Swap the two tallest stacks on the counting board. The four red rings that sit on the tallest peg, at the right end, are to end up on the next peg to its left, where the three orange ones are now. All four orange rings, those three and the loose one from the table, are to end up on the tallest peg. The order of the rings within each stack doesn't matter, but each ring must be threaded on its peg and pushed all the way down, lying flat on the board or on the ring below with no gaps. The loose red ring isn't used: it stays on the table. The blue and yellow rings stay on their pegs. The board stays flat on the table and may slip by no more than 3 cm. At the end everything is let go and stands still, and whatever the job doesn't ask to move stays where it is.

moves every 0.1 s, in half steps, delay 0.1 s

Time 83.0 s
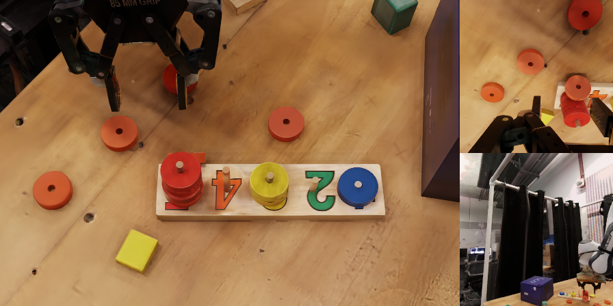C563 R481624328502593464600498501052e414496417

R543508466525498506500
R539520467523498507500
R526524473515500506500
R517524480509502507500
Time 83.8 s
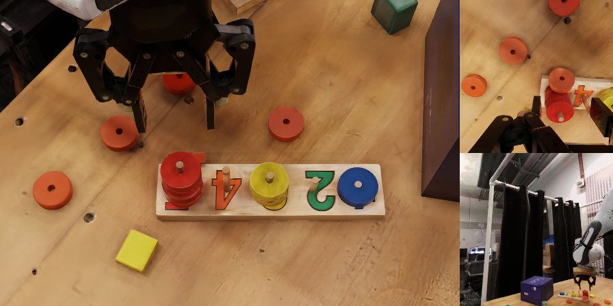C563 R486623323502598478600499504052e424498415

R509512495
R507508495
R503506496
hold
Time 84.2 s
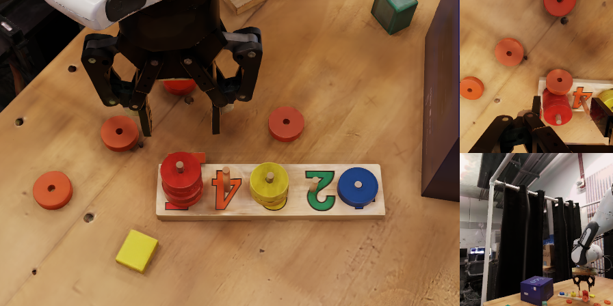C563 R488625322501598479600500503052e426499414

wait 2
R500496502
R499496504
R499496504
R499498504
R499498504
R499498504
R499498504
R499498504
R499498504
R499498504
R497500504
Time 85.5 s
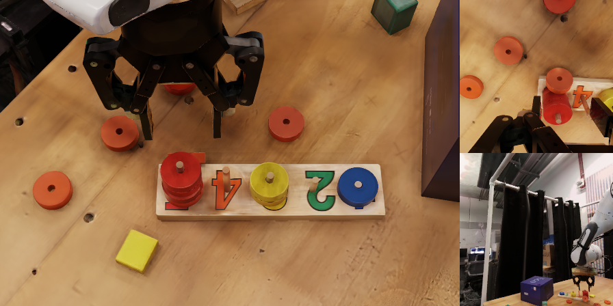C563 R488625322500598479600500502052e427499414

R497500504
hold
hold
hold
hold
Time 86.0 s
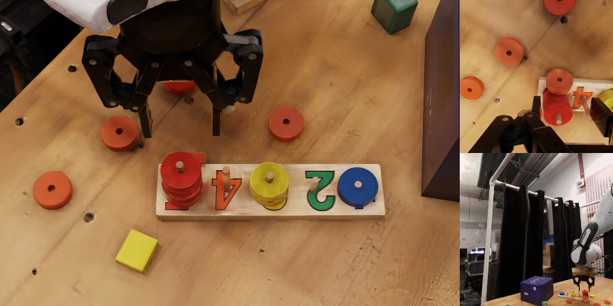C563 R487625322501598480600500502052e426499414

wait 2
R500510498
R500518498
R500536498
R501550494
R503560490
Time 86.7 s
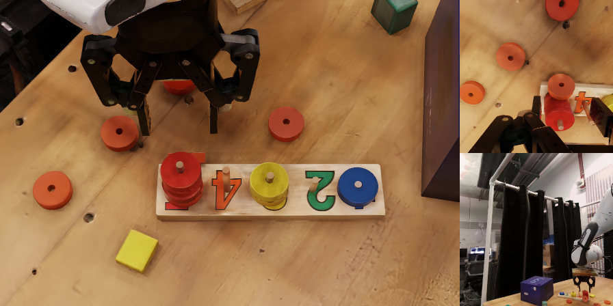C563 R487627324501598481600500503052e427499414

R504564486
R504558484
R506548483
R506538483
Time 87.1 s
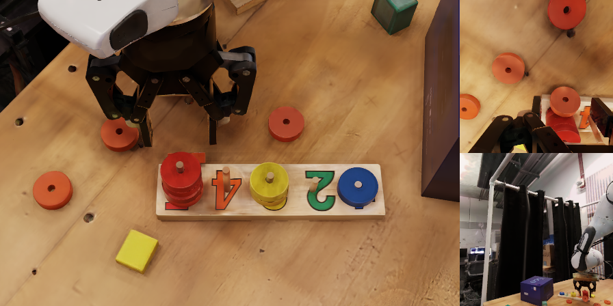C563 R487633324501598481600500503052e431501412

R506530483
R506524483
R506520483
R506518485496500501495
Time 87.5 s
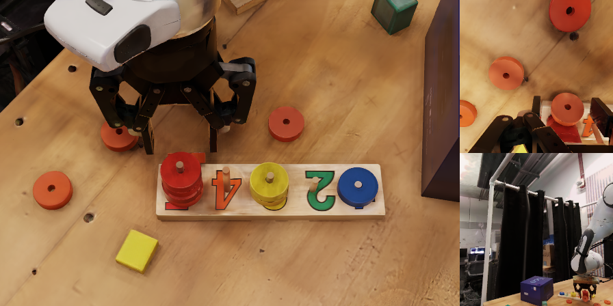C563 R487637324500598481600500503052e433502411

R506516485496500501495
R506514485496500501493
R508514483
R508512483496500499495
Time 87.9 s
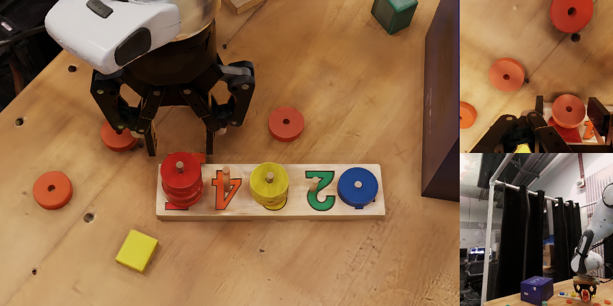C563 R486637324500598481600500503045e434503411

R508512485
R506508489
R503504490
R503500494
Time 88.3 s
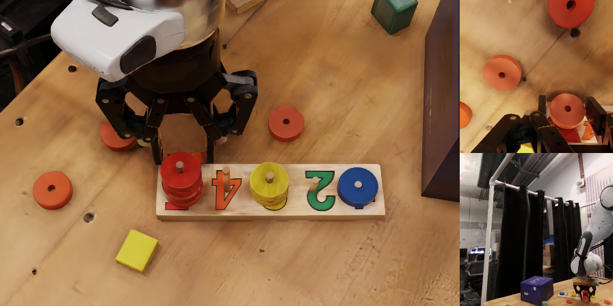C563 R487639323500598480600500503041e436504411

hold
hold
hold
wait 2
R497500504500500500460
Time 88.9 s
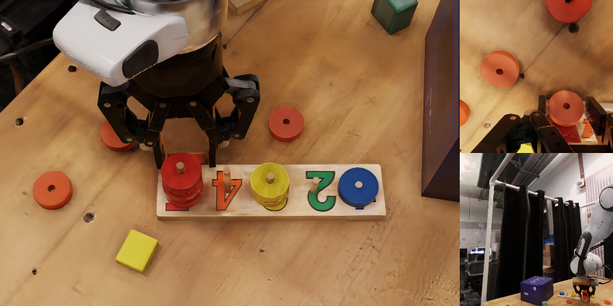C563 R488639322500598479600500503041e436504410

R497500504500500500460
R497500504500500500461
R497502506500500500465
R497502506500500500465
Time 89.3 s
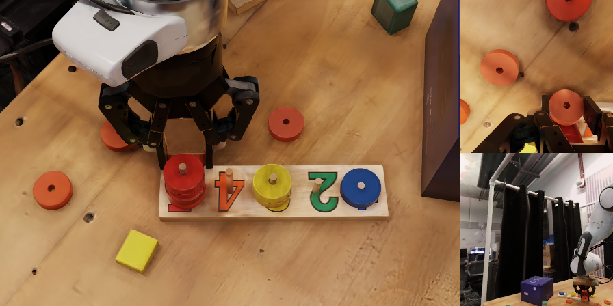C563 R488639321500598479600500503035e436504410

R497502506500500500465
R497502506
R497502506
R497502506
R497502506
R497500506
R497498508
R498496512
R498492516
R501488522504500501490
R504486527506500501490
R507482533520502503490
R510478540532502503490
